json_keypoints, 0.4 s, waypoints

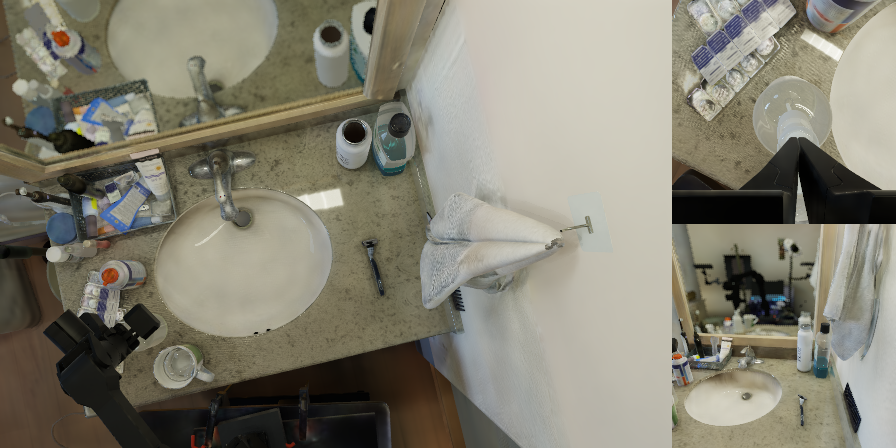R 312 180 188, 13 8 -99, 50 -87 -1, 0. Camera 358 -273 1400, 7 -2 -100, -24 -97 0
{"arm": {"points": [296.7, 170.2, 306.8, 307.2, 188.7, 188.3, 317.2, 171.3, 188.2]}}

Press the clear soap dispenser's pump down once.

{"arm": {"points": [295.4, 170.2, 291.0, 306.4, 188.1, 172.5, 316.4, 170.7, 172.5]}}
